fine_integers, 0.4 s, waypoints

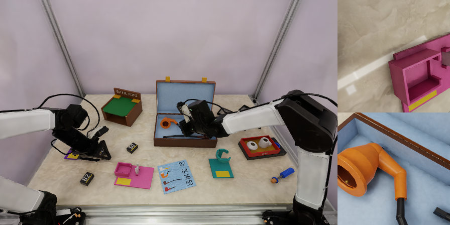R 388 -48 87, 69 41 -60, 55 -83 7, 26. L 208 278 82, -1 -53 -85, -26 -82 51, 61. Camera -172 28 638, 76 -1 -65, -1 -100 1
38794,-4824,8674,-25203,-8141,-12895,2589,20762,27784,8222,25643,-3400,837,6062

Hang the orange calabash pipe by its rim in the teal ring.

38803,-4823,8668,-25206,-8141,-12899,2582,19728,31607,7901,26627,3867,-1464,6350
